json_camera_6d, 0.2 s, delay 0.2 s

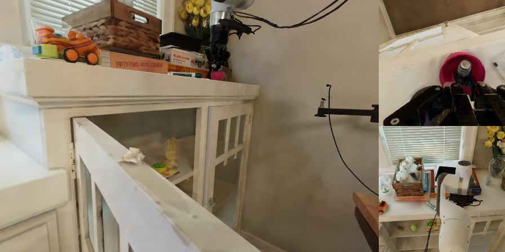R 115 -231 835, -5 98 20, -79 8 -61, 13. Camera -33, 5 -98 -19
{"arm": {"position": [0.115, -0.231, 0.835], "rotation": [0.609, 0.187, -0.771, -0.791, 0.078, -0.606], "gripper": 0.013}}

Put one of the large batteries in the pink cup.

{"arm": {"position": [0.119, -0.229, 0.830], "rotation": [0.606, 0.184, -0.774, -0.794, 0.077, -0.603], "gripper": 0.000}}
